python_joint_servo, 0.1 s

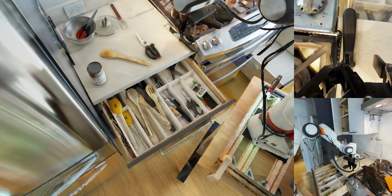R joints -10 31 -11 -104 7 129 -11, 582 -206 82, -12 3 -99, 25 97 0, 45. Camera 247 537 880, 28 -34 -90, -77 -63 0
arm.servo_j([-0.167, 0.550, -0.185, -1.819, 0.125, 2.252, -0.187])
arm.gripper.move(0.045)

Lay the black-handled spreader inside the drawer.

arm.servo_j([-0.171, 0.542, -0.187, -1.825, 0.127, 2.264, -0.195])
